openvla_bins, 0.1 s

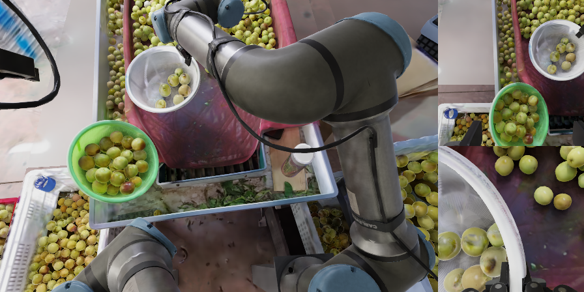R -102 -297 913, -24 51 83, 66 -54 52, 13. L -347 -114 435, -1 -7 100, 100 -6 0, 88. Camera 915, 0 -40 -92

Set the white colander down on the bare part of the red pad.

137 133 136 128 126 121 0 128 128 128 128 128 128 255
